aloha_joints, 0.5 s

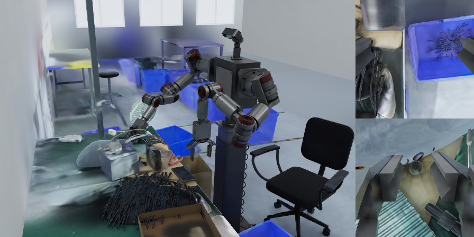R joints 149 -86 -117 -47 21 50 10, 644 -85 24, 68 32 -66, 42 -91 -1, 29. L joints 22 44 -37 -110 -83 109 14, 349 394 124, 0 -2 -100, -100 -4 0, 82. Camera 938 1675 853, -32 -88 -34, -94 34 0
[0.384, 0.777, -0.643, -1.914, -1.446, 1.905, 0.242, 0.99, 2.596, -1.493, -2.035, -0.816, 0.375, 0.871, 0.181, 0.36]

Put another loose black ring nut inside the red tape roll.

[0.384, 0.777, -0.643, -1.914, -1.446, 1.905, 0.242, 1.00, 2.608, -1.508, -2.046, -0.757, 0.380, 0.822, 0.172, 0.02]
